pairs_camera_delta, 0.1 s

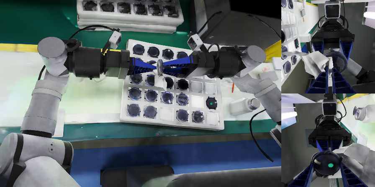R 71 -82 573, -98 -1 -19, -19 28 94, 48. L 39 -79 573, 98 0 19, 19 -28 -94, 8. Camera 739, 19 -28 -94

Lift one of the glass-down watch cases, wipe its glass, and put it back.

R: position x=-1 y=+0 z=-1 rotation rx=+0.1 ry=-0.2 rz=-0.1 grip=-16 | L: position x=-1 y=+4 z=+12 rotation rx=-0.2 ry=-0.1 rz=+0.3 grip=-8
